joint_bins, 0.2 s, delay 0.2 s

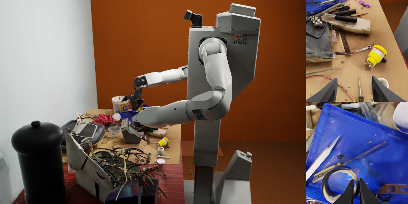R joints -19 -48 38 100 4 -50 57, 526 -205 93, 14 32 -94, 91 -41 0, 8. L joints -13 75 -19 -111 30 -6 58, 349 269 175, -5 -82 -58, -100 6 1, 45. Camera 90 1793 901, 14 -93 -34, -99 -15 0

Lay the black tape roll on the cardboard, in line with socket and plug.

128 128 135 137 132 129 130 5 128 128 128 128 128 128 128 131
